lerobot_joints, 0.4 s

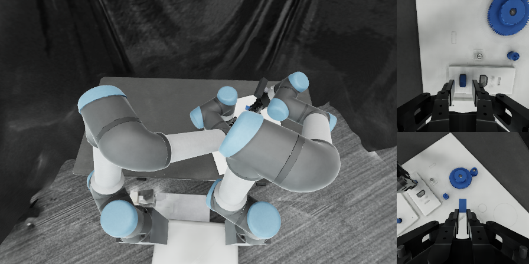R joints -211 -83 120 -124 -64 -98, 511 -277 121, 18 41 -90, 91 -41 0, 11. L joints -236 -67 108 -132 -90 -73, 428 -137 53, 1 -1 -100, 29 -96 1, 27. Camera -92 -42 1046, 46 2 -89, 1 -100 -2
{"right_j1.pos": -211.3, "right_j2.pos": -83.2, "right_j3.pos": 120.3, "right_j4.pos": -123.7, "right_j5.pos": -63.9, "right_j6.pos": -98.1, "right_grip.pos": 13, "left_j1.pos": -235.5, "left_j2.pos": -67.5, "left_j3.pos": 108.5, "left_j4.pos": -131.6, "left_j5.pos": -89.8, "left_j6.pos": -72.6, "left_grip.pos": 32}

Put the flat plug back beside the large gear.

{"right_j1.pos": -211.3, "right_j2.pos": -83.2, "right_j3.pos": 120.3, "right_j4.pos": -123.7, "right_j5.pos": -63.9, "right_j6.pos": -98.1, "right_grip.pos": 0, "left_j1.pos": -235.6, "left_j2.pos": -66.0, "left_j3.pos": 109.1, "left_j4.pos": -133.4, "left_j5.pos": -89.8, "left_j6.pos": -72.6, "left_grip.pos": 32}
